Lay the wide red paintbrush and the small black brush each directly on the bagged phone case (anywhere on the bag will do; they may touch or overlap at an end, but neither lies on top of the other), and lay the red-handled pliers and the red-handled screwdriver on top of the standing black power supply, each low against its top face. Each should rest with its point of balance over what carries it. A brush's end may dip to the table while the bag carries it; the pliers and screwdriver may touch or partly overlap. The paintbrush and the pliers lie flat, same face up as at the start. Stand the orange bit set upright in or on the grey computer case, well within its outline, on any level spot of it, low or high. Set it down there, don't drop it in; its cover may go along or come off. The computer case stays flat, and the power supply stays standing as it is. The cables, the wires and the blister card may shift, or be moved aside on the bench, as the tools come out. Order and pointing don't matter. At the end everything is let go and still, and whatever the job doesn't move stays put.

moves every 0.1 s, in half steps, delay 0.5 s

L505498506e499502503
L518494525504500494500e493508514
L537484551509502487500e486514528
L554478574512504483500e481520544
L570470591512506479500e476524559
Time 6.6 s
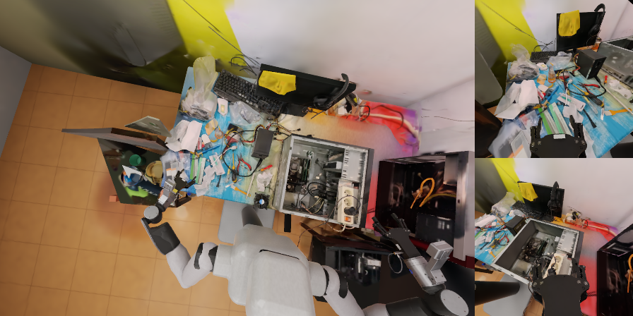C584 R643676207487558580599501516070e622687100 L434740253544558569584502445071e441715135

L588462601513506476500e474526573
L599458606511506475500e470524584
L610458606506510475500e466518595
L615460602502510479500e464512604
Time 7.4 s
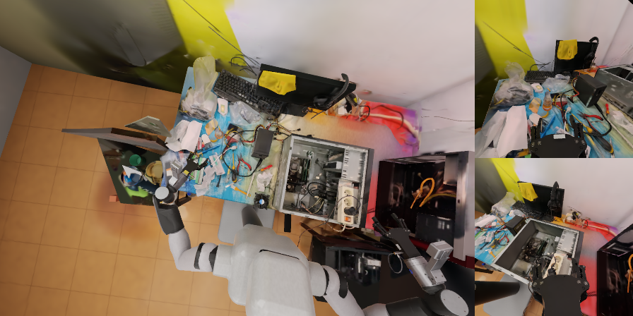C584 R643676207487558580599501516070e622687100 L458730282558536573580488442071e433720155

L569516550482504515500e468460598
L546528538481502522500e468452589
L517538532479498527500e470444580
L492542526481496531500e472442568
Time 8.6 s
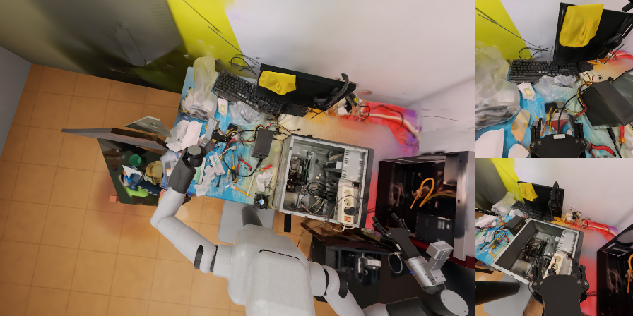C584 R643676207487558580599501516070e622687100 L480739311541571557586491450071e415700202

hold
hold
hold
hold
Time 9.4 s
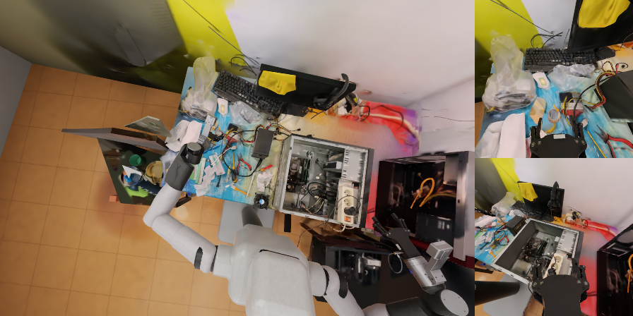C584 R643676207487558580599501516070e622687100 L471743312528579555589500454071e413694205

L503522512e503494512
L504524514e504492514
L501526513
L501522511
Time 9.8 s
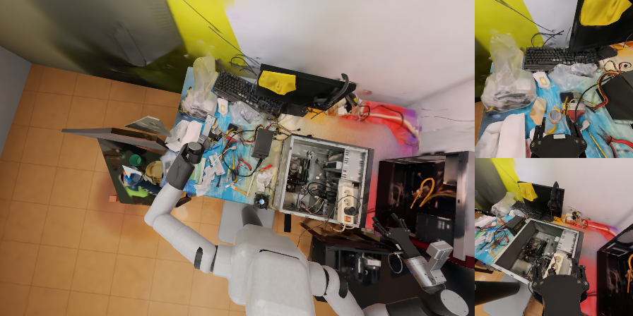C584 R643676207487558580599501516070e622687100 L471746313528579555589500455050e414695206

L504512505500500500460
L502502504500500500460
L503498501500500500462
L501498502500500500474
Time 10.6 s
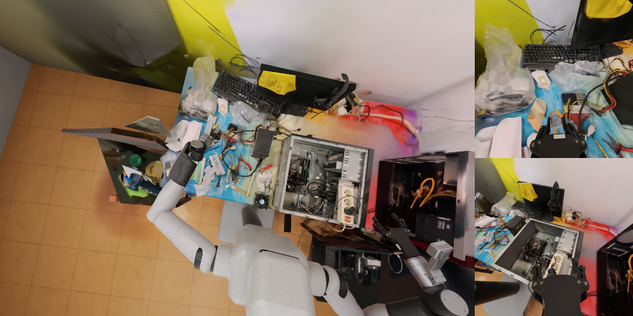C584 R643676207487558580599501516070e622687100 L471752316528579555589500455027e415695209

L531420515502514499490
L550414523502524499490e508464542
L568414528504528498490e516458554
L566418529504530500490
L569420530503530501490
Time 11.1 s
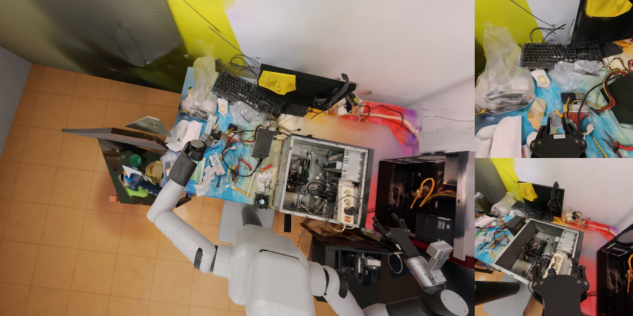C584 R643676207487558580599501516070e622687100 L473749315528580554589500455027e416694211

L571422529502530499490
L563428526502526499490
L550438523502522499490
L526464514502512499490e513464525
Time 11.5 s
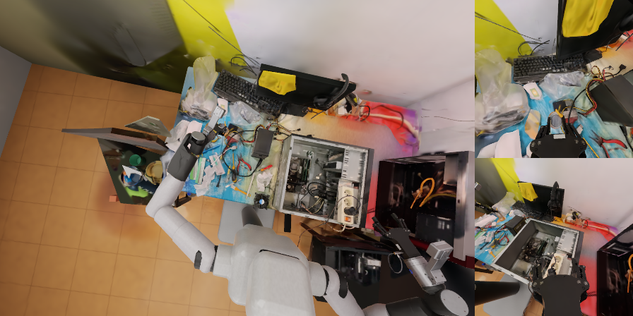C584 R643676207487558580599501516070e622687100 L484733319538579548578500438027e419688219

L508484507e502480508
L495500502
L496500502
hold
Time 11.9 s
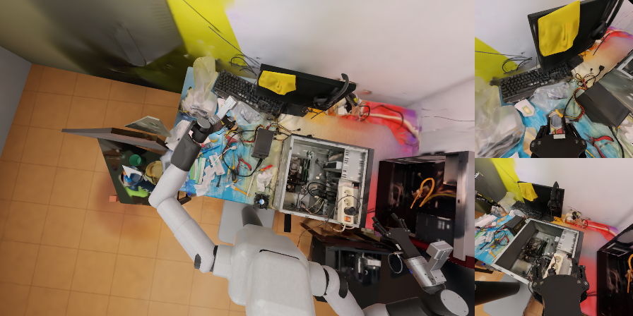C584 R643676207487558580599501516070e622687100 L497720323547579539565499424027e424681227

hold
hold
hold
hold
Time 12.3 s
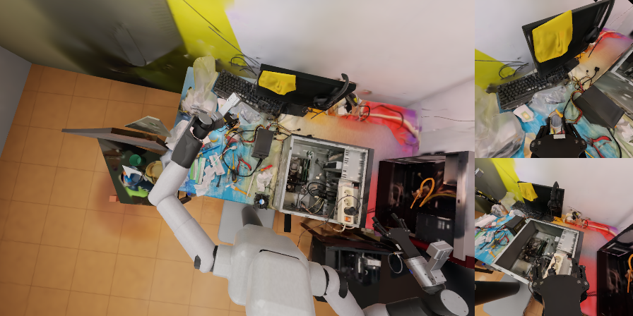C584 R643676207487558580599501516070e622687100 L498719324548579539564500423027e426678230

L507498501e503500503
L528492505501500497490e511500510
L560484506503504492490e522500519
L592478504504506489490e535498528
L615470502504506489490e546496534
L637464497505508487490e558492540
L653456489505508487490e565488541
L663456481503506488490e575484543
L670452468503506488490e583480541
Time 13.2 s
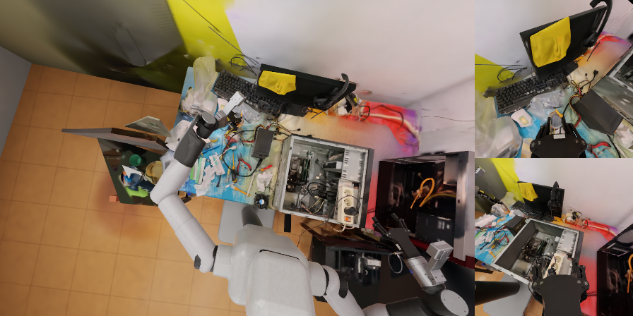C584 R643676207487558580599501516070e622687100 L507716326551576540563498423027e430678233

L671454455502506490490e589474536
L666456444499506494490e594470532
L658460432499506498490e598466526
L647468422499504503490e599462519
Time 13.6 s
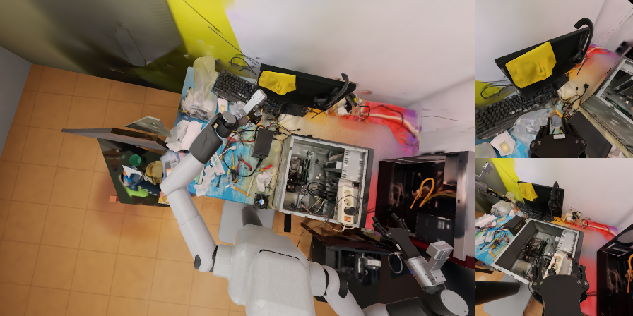C584 R643676207487558580599501516070e622687100 L536709324559570540561494421027e442675240

L635476414498504505490e595460511
L618484411498504510490e592460504
L599492413500502513490e587460498
L582498414500502513490e580464492
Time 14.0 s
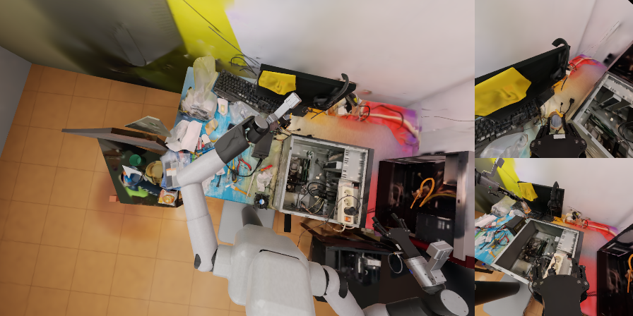C584 R643676207487558580599501516070e622687100 L568701314563567538558491419027e459670247

L565502420500502515490e569468488
L550504431502500514490e560472488
L538504443503500512490e549476487
L525504458502500508490e534484489
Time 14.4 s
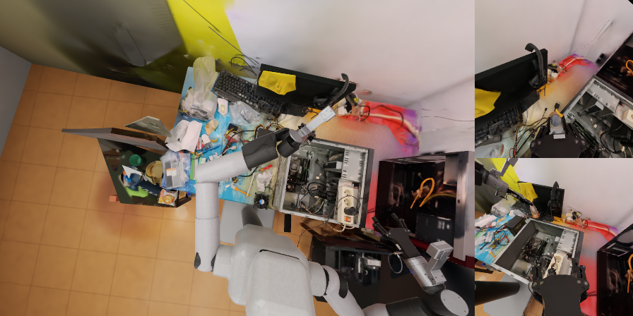C584 R643676207487558580599501516070e622687100 L591698297559572536558492419027e477663248

L513502476501500506490e521490493
L507500490e510496498
hold
hold
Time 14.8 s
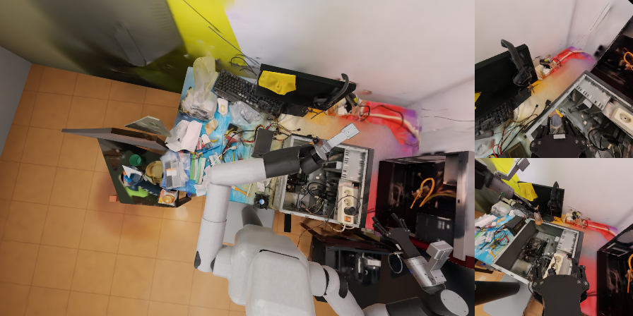C584 R643676207487558580599501516070e622687100 L602699283552578536559498419027e489658246

hold
hold
L503530507e503512501
L506602523497494499490e507540501
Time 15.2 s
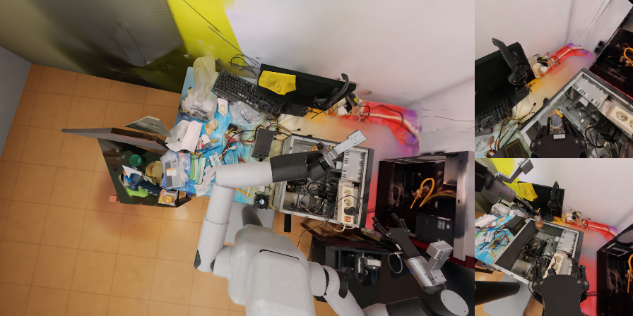C584 R643676207487558580599501516070e622687100 L603699280549579536559500419027e492657245

L505688531496492500490e514572498
L501736522497498503490e517590494
L495722502500506504490e517586488
L493652490499506503490e511560491
L494570492e504528494
L501516497
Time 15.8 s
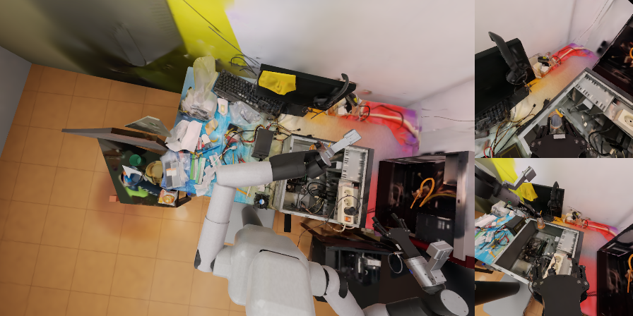C584 R643676207487558580599501516070e622687100 L605716285550578538561499421027e494662245

hold
hold
hold
hold
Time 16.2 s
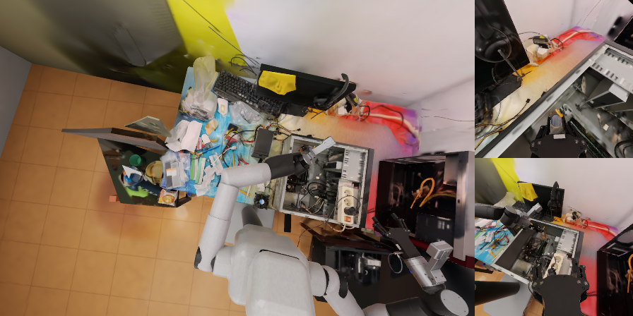C584 R643676207487558580599501516070e622687100 L604747285549579536559500419027e496674244

L502504499
L502508499
L499506498
L499508498
L499510498
L497508499
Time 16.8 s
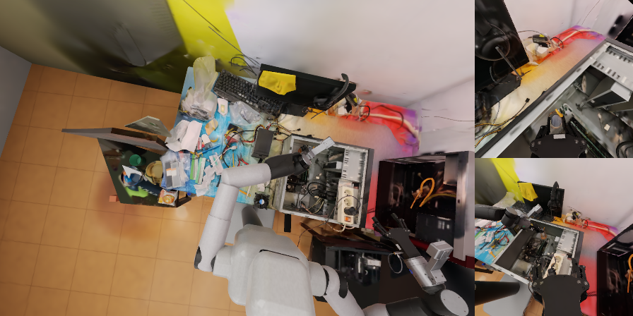C584 R643676207487558580599501516070e622687100 L604747285550579536559500419027e496675243

L500508500e497518497
L500508500e497520497
L498508496
L497508499
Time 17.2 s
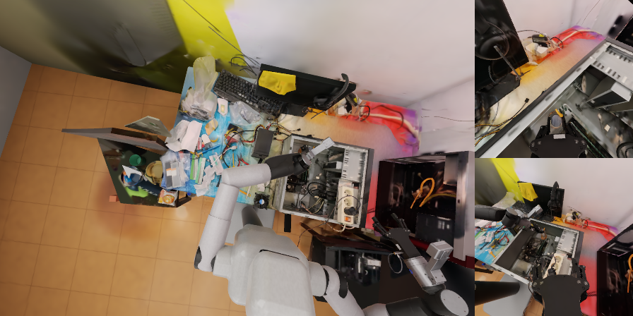C584 R643676207487558580599501516070e622687100 L605748285550579536559500419027e496676243

L498508501
L498506501
L500508500
L500510500
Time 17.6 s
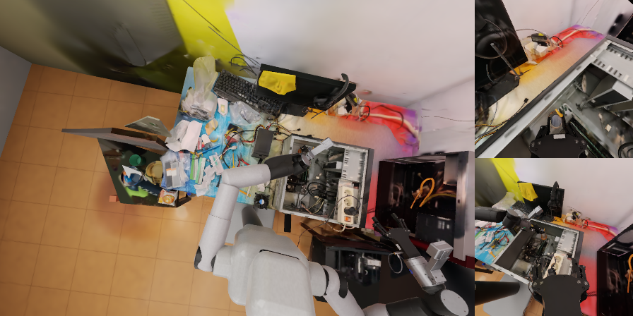C584 R643676207487558580599501516070e622687100 L605750284550579536559500419027e496678243

L499508498
L497512497e497518497
L500500500
L500500500500500500490
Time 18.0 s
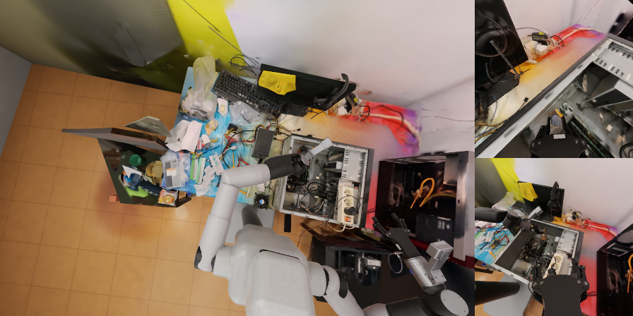C584 R643676207487558580599501516070e622687100 L605751285550579536559500419027e496679243

hold
hold
hold
hold
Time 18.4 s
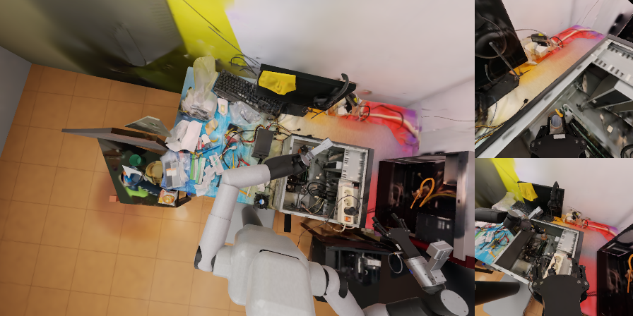C584 R643676207487558580599501516070e622687100 L605751285550578537559500419027e496680242

L499502498500500500519
L500502500500500500519
L500502500500500500516
hold
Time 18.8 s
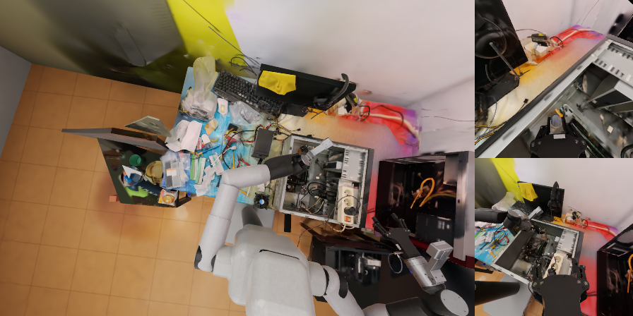C584 R643676207487558580599501516070e622687100 L605751285550578537559501419027e496680242

hold
hold
hold
L482474489
L465448476
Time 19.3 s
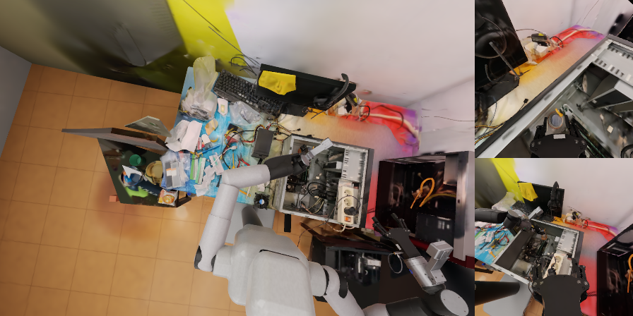C584 R643676207487558580599501516070e622687100 L605751285550578537559501419044e495680243

L447424465500504500483
L435418459499510503483
L424420458498512505489
L421420461500512504500
L420422460499512503500
L420422460497514503500
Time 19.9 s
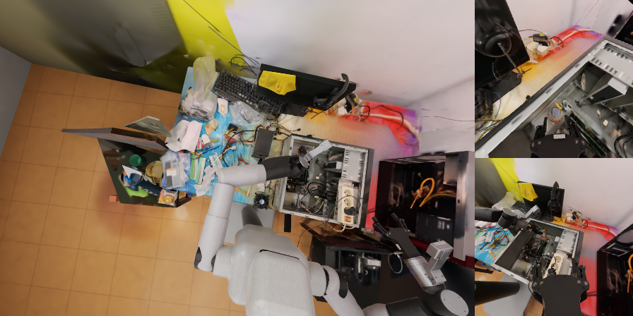C584 R643676207487558580599501516070e622687100 L599744280550579536558501419039e487677245

L420422460498514505500
L419420462500512504500
L418422460500512504500
L419422462500512504500
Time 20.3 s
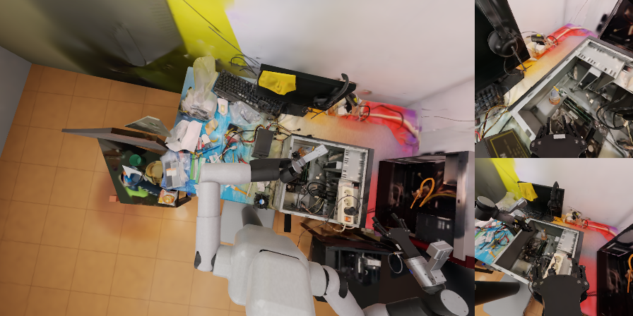C584 R643676207487558580599501516070e622687100 L583730271550581530551500414028e471670248

L419422462502512504500
L419422462502512504500
L429430464500512504500e430432457
L438438471501510502500e440432455
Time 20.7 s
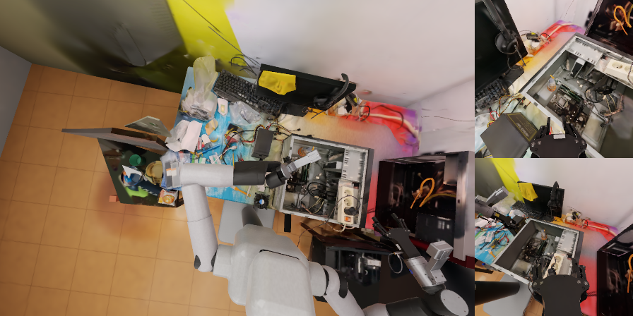C584 R643676207487558580599501516070e622687100 L566716262549584523543499410028e455661246

L462464489
L485486500
hold
hold
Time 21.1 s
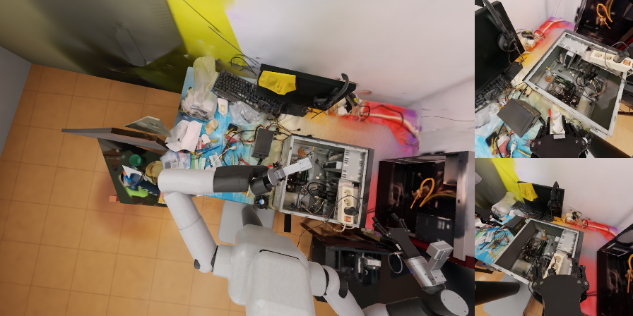C584 R643676207487558580599501516070e622687100 L551702253548586516535498406028e441653241

hold
L503506501498498501500e505496502
L512528503496496502500e514496507
L524558509494492501500e524498513
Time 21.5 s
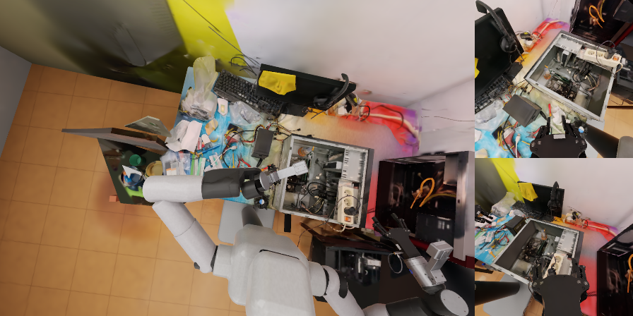C584 R643676207487558580599501516070e622687100 L546697252548586517533500406028e436646237

L530588513489490501500e532500518
L529616515487490501500e540502521
L524636518490490502500e548504524
L515650518495490502500e555506523
L503654516499494503500e559506524
L489654514502500505500e560508521
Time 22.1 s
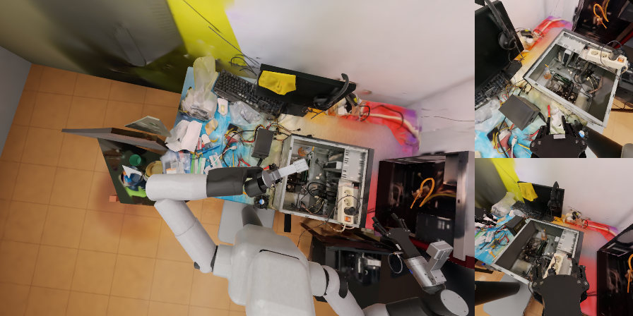C584 R643676207487558580599501516070e622687100 L551707254548587515538496407028e440646239

L479644512505504506500e561508518
L470630507506508504500e557508514
L467610504506512504500e549508511
L463590501506512504500e541508508
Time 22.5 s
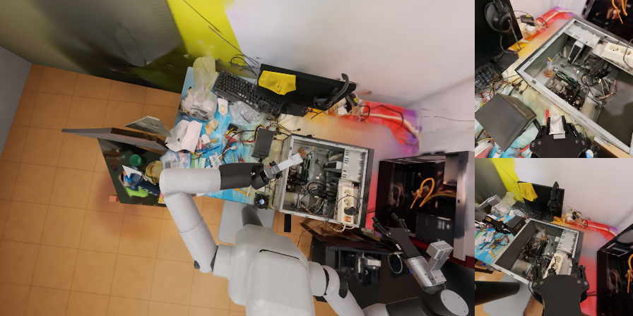C584 R643676207487558580599501516070e622687100 L555734258548586516543492410028e450646243

L471564500505510502500e533506505
L479538498503508503500e520504504
L491516500e509502500
hold
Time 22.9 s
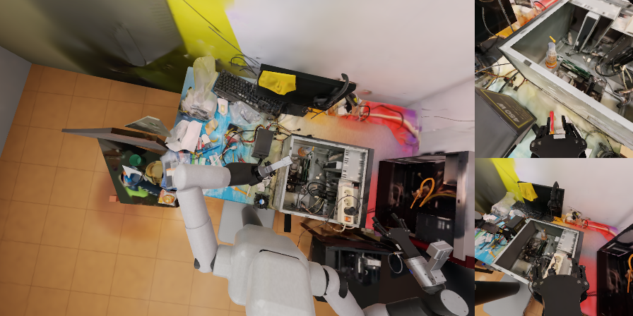C584 R643676207487558580599501516070e622687100 L551759260547586517538497408028e460648246

hold
hold
hold
L503504501
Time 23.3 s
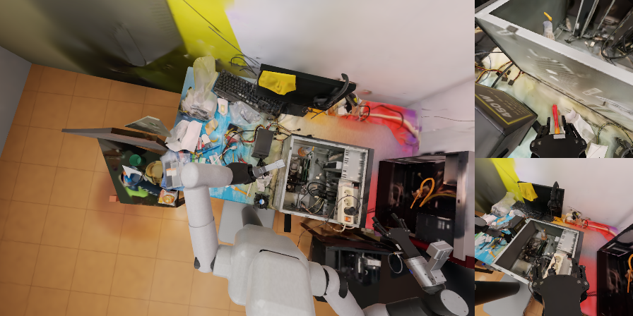C584 R643676207487558580599501516070e622687100 L547768260547587517533500406028e465648247

L503508501
L502508499500498500500e475530503
L502508499e466540502
L504506500
L504504500
L503506501500498500500e476532500
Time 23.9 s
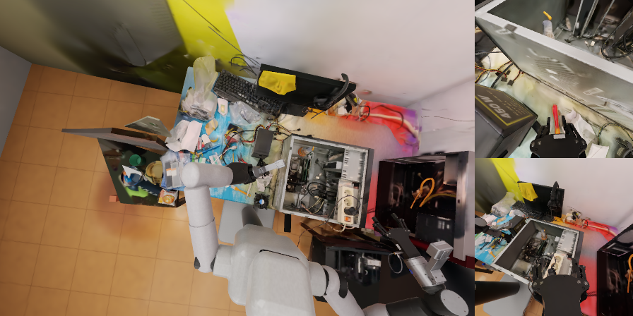C584 R643676207487558580599501516070e622687100 L548769260547586517533500406028e464650247

L503508501e471542498
L503506501
L503504501499496498500
L503506503e486528498
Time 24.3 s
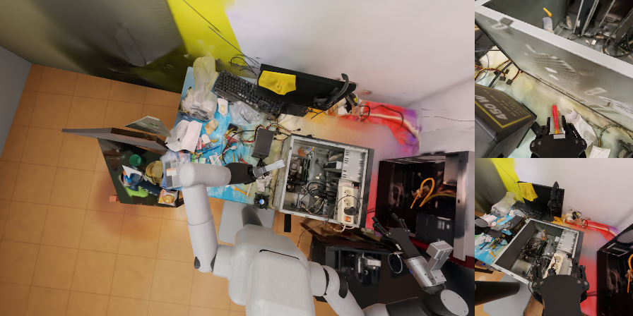C584 R643676207487558580599501516070e622687100 L548770260547587517534500406028e461655247

L503506501e481532498
L503506501
L503506503
L502506504
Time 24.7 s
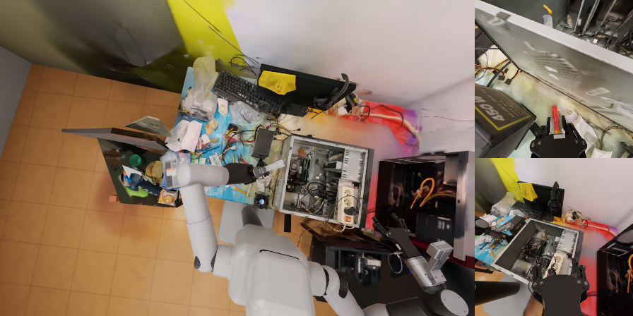C584 R643676207487558580599501516070e622687100 L548772260547587518535500406028e457660247

L503506501500498500500e492522497
L504506500e490526498
L503506501
L502506504
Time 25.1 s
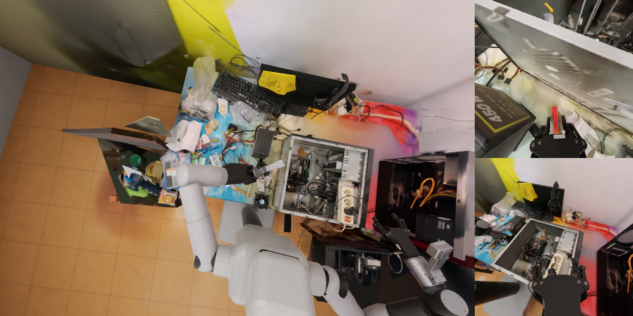C584 R643676207487558580599501516070e622687100 L548773261547587518536500407028e456664247

L502508504500498500500
L503506501
L504504500
L505506502500498500500e497516497
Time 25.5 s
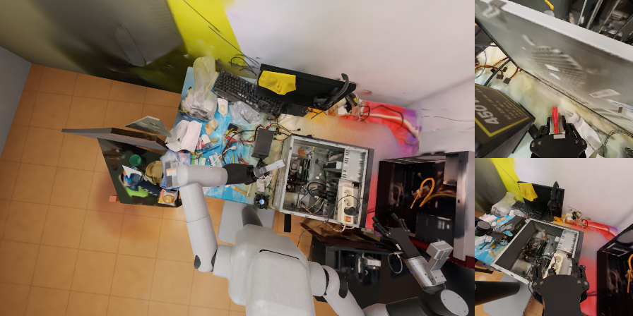C584 R643676207487558580599501516070e622687100 L549774260547587518536500407028e455667247

L504506500e497518497
L502506499
L501506502502496499500
L501506502
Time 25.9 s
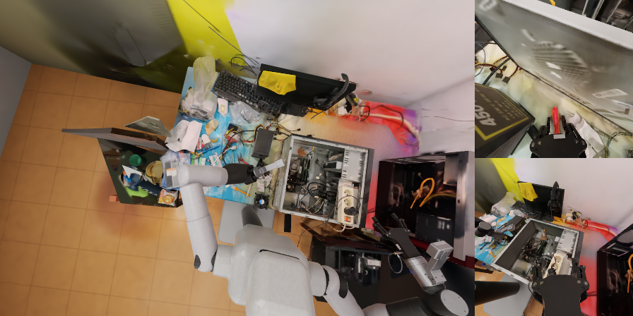C584 R643676207487558580599501516070e622687100 L549776261546587518537500407028e455669246

L500510500
L500500500
L500500500500500500500
hold
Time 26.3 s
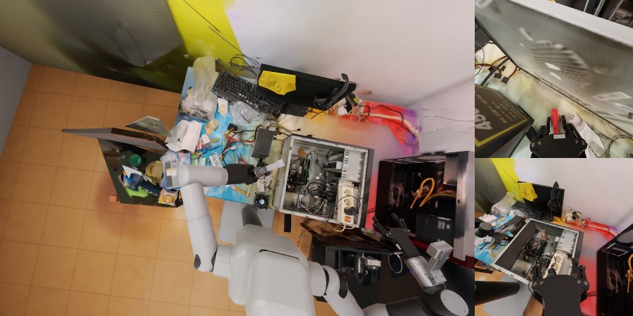C584 R643676207487558580599501516070e622687100 L550777261547586519538500408028e455671246

hold
L499502498500500500472
L499502498500500500472
L500500500500500500484
